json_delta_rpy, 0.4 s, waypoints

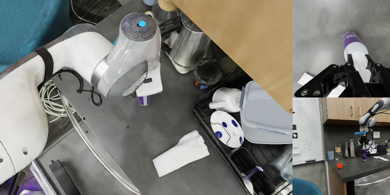R 555 71 181, 1 -1 -100, 94 33 0, 26. Camera 394 -145 952, 18 22 -96, 78 -63 0

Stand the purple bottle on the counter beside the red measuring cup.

{"arm": {"position": {"x": -82.3, "y": 151.7, "z": 45.5}, "rotation": {"roll": 0.4, "pitch": 0.8, "yaw": -0.2}, "grip": 0.00}}
